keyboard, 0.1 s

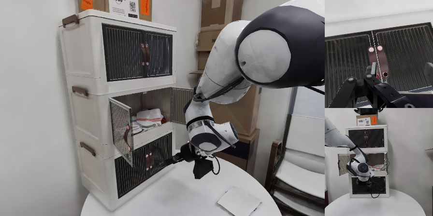R 13 445 701, -68 61 40, -62 -19 -76, 72. Camera 650, 0 26 97, 100 1 0

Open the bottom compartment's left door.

> a4 f5 w3 i1 e1 l1
